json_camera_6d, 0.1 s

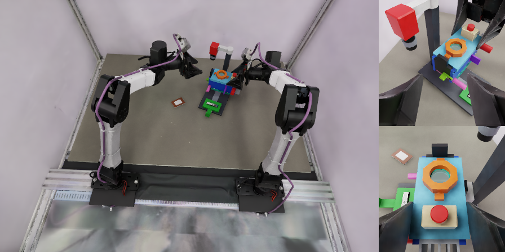R 201 -234 948, -89 -19 42, 39 -81 45, 73. L 37 -276 904, 95 -20 23, 29 82 -50, 65. Camera 869, 2 -49 -87
{"right": {"position": [0.201, -0.234, 0.948], "rotation": [-0.249, -0.559, -0.791, 0.386, -0.806, 0.448], "gripper": 0.073}, "left": {"position": [0.037, -0.276, 0.904], "rotation": [0.085, -0.542, -0.836, 0.289, 0.816, -0.500], "gripper": 0.065}}

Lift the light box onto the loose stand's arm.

{"right": {"position": [0.203, -0.225, 0.968], "rotation": [-0.263, -0.588, -0.765, 0.410, -0.786, 0.463], "gripper": 0.060}, "left": {"position": [0.037, -0.275, 0.904], "rotation": [0.085, -0.543, -0.836, 0.289, 0.816, -0.501], "gripper": 0.064}}
